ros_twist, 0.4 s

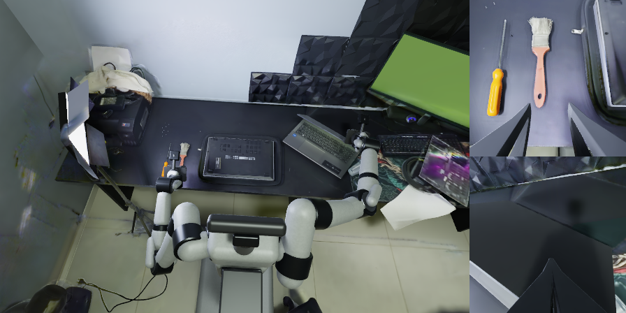R 599 -505 197, 75 0 -66, -8 -99 -9, 0. L 406 314 97, 70 0 -72, 1 -100 0, 40. Camera -170 23 1191, 52 2 -85, 6 -100 1

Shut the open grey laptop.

right_twist: {linear: {x: -0.063, y: 0.047, z: -0.072}, angular: {x: -0.07, y: 0.09, z: 0.05}}
right_gripper: {position: 0.000}
left_twist: {linear: {x: 0.000, y: 0.000, z: 0.001}, angular: {x: 0.00, y: 0.00, z: 0.00}}
left_gripper: {position: 0.041}
